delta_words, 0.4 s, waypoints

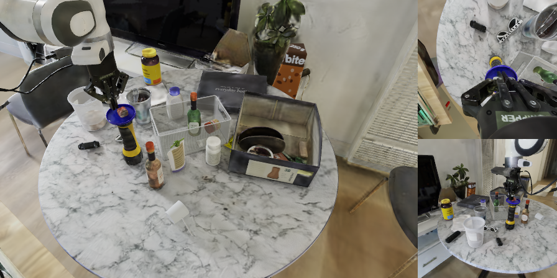R -274 512 659, 3 100 -4, 70 1 71, 6. Camera 742, 1 70 71, 100 -2 0

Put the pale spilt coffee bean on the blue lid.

R right 3 down 7 away 5 tipaway 0 close 6
